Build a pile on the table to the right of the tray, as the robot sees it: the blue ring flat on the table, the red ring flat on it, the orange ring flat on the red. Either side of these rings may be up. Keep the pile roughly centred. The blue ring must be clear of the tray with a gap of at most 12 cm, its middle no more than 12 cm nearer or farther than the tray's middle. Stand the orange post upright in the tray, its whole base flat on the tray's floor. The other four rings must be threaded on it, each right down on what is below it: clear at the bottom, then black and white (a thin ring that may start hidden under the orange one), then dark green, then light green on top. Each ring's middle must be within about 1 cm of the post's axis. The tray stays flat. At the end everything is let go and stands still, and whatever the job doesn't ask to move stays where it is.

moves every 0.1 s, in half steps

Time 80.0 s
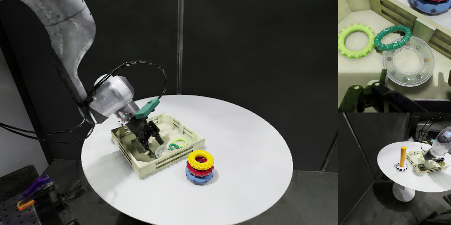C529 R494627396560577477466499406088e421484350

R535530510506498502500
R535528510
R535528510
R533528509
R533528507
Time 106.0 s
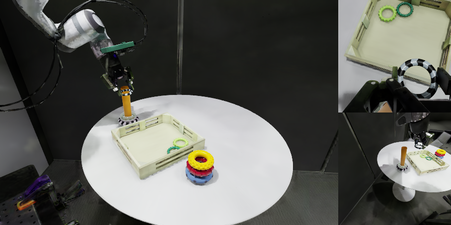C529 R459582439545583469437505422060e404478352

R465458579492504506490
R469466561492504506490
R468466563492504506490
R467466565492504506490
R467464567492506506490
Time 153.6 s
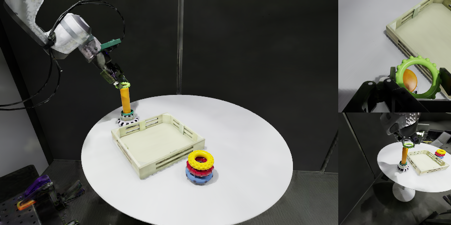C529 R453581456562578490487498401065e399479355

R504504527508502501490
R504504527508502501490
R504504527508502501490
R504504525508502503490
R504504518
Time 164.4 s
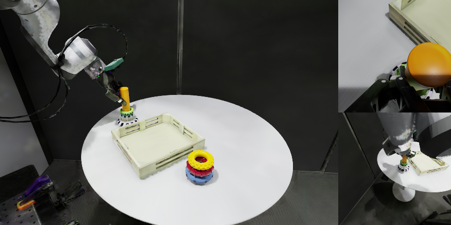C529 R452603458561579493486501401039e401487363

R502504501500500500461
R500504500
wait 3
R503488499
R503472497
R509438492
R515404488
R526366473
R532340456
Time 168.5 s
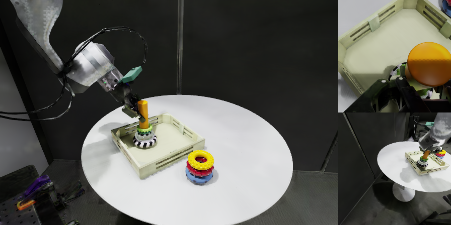C529 R479602419561579491486500401039e408473343

R503498491
R501498492
R499498491
R497498490
R496498492
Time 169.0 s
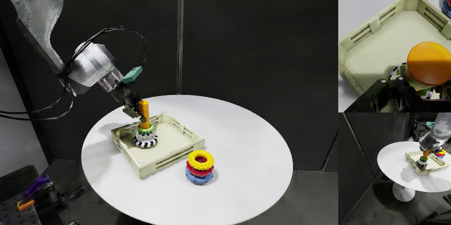C529 R480602419561579492486501401039e408473343

R496498492
R496498492
R496498492
R496498492
R496498492500500500531
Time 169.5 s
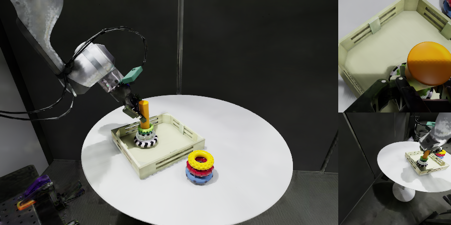C529 R480602419561579493486502401039e408472343

R496498492500500500531
R496498492500500500531
R496496494498500499523
R496492499498498499515
R497490501500498500506
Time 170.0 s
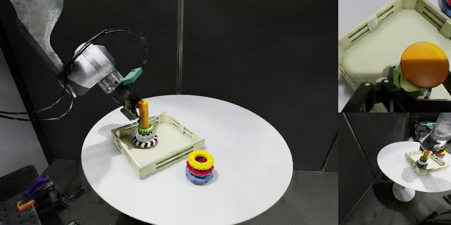C529 R480603418561579492486501401070e408472343

R497490501
R498490499
R498492499
R499494497
hold
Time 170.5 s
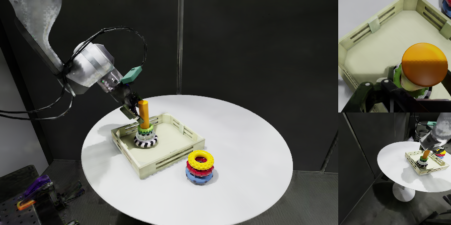C529 R479602418561579493486502401070e407472343

hold
hold
R491488501498500499518
R480474504498500499518
R460442505498500499515
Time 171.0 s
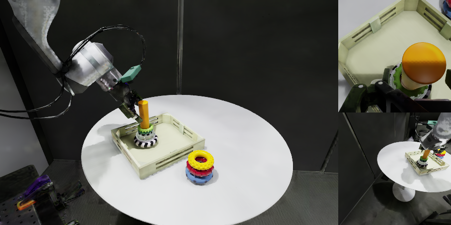C529 R478600419561579494488502401085e406471341

R441416505498502499506
R430400501
R423392497
R431406491
R441422488496504501500
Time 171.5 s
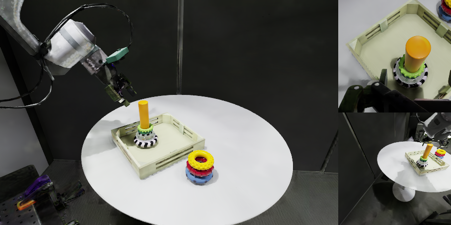C529 R467583422562578496489503401088e398465333

R458446488495504502500
R468464487495506502500
R481482487495506502500
R489492490496506501500
R492500491496504501500
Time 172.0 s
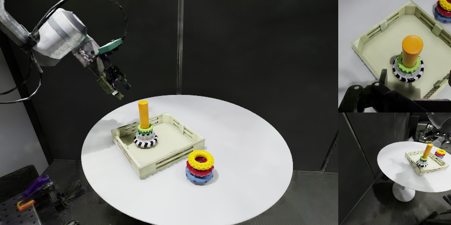C529 R463577421562579496488504401088e395462328

R492500491496504501500
R494500494496504501500
R494498494496504501500
R495498496
hold
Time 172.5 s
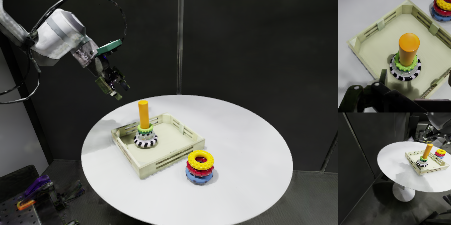C529 R462577420561579493487502401088e395462328

hold
R504498501
R505498504
R505500504
R503500503
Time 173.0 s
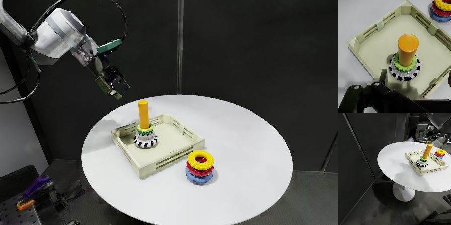C529 R462577420561579493487501401088e394462328

hold
hold
R499504502
hold
hold
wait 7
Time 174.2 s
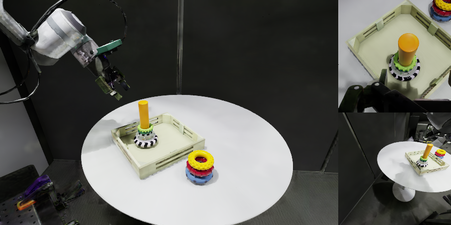C529 R462577420561579493487501401088e395462328

hold
hold
hold
hold
hold
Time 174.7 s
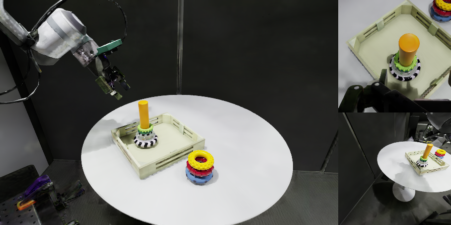C529 R462577420561579493487501401088e395462328

hold
hold
hold
hold
hold
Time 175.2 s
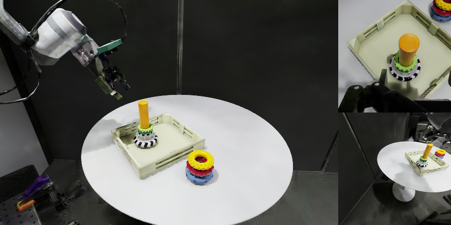C529 R462577420561579493487501401088e395462328

done
